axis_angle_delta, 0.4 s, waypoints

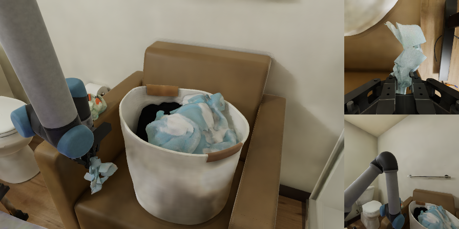R 434 -5 -128, 1 0 -100, -100 5 -1, 16. Camera -34 -466 467, 78 28 -56, 33 -94 0

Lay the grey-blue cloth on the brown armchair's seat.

position: -0.8 0.1 -2.5; rotation: 0.05 0.61 -0.79 1.1; gripper: 0.0
